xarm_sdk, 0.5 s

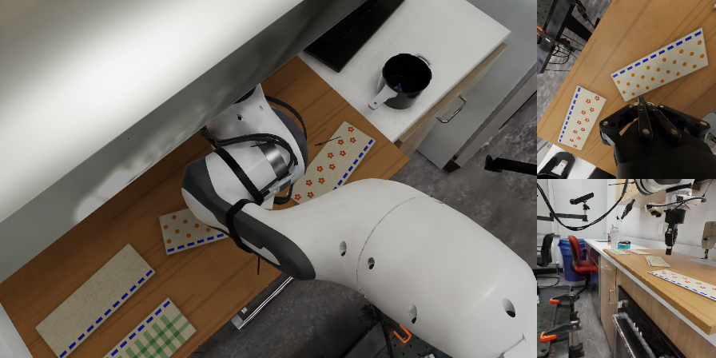R 590 -33 101, -2 3 -100, 79 62 0, 0. Camera 325 141 907, 28 -26 -93, -68 -73 0
arm.set_servo_cartesian([590.3, -33.1, 101.2, 179.7, -2.0, 128.2])
arm.set_gripper_position(4)

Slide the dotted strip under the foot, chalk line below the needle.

arm.set_servo_cartesian([604.8, 44.6, 98.2, 180.2, -0.2, 126.9])
arm.set_gripper_position(0)
